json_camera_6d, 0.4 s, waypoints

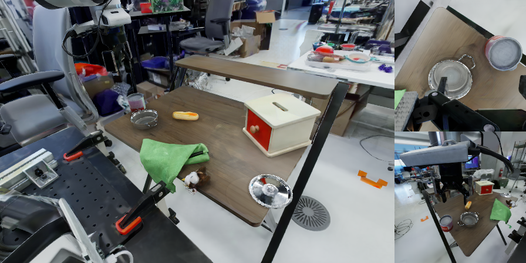R -254 -189 712, 5 81 58, 8 -58 81, 88. Camera 408, -6 -81 -59
{"arm": {"position": [-0.254, -0.189, 0.712], "rotation": [-0.996, -0.005, 0.093, 0.078, -0.585, 0.807], "gripper": 0.088}}

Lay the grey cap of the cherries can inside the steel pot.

{"arm": {"position": [-0.258, -0.171, 0.798], "rotation": [-0.979, -0.061, 0.195, 0.193, -0.587, 0.786], "gripper": 0.088}}
